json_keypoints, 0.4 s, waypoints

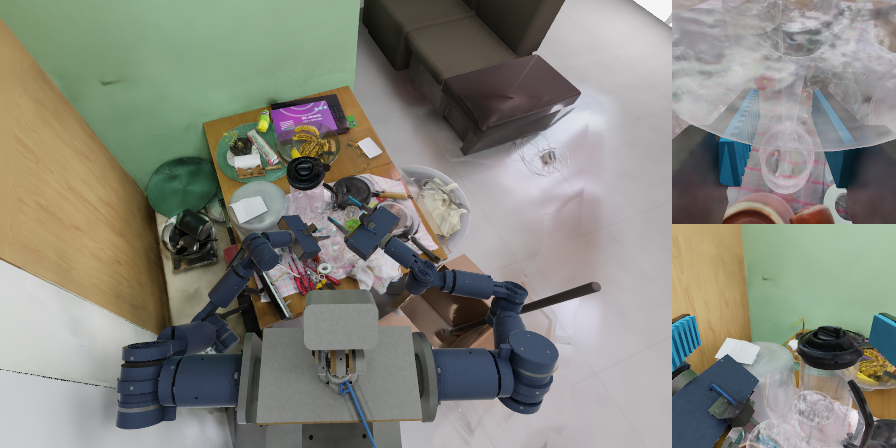R 483 -29 374, 67 74 0, 74 -67 0, 92. L 516 28 156, 40 -70 -59, -86 -50 0, 29. Camera -85 18 1288, 49 -3 -87, -2 -100 2
{"right": {"points": [402.8, -117.4, 373.6, 441.8, 9.1, 373.9, 524.8, -66.1, 374.2]}, "left": {"points": [467.8, 112.3, 226.4, 495.2, 16.1, 155.7, 537.4, 40.6, 155.6]}}

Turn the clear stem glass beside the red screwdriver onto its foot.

{"right": {"points": [402.5, -115.9, 375.0, 441.2, 10.7, 376.1, 524.5, -64.3, 375.6]}, "left": {"points": [469.3, 109.1, 223.9, 509.2, 20.1, 153.2, 526.5, 30.2, 153.1]}}
